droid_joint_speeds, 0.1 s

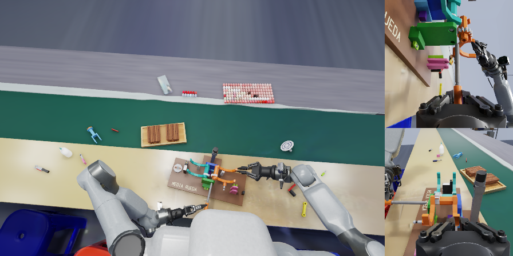R joints -49 5 -3 105 53 2 -56, 386 -182 171, 14 85 -51, 99 -16 1, 12. L joints 169 48 -53 -116 -147 -33 58, 206 -31 116, 34 -94 -2, 0 -2 100, 16. Camera 69 37 1256, 44 2 -90, 8 -100 1

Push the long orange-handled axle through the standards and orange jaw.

[0.00, 0.00, 0.00, 0.00, 0.00, 0.00, 0.00, 1.00, 0.13, 0.04, -0.08, 0.13, -0.05, 0.12, 0.12, 1.00]
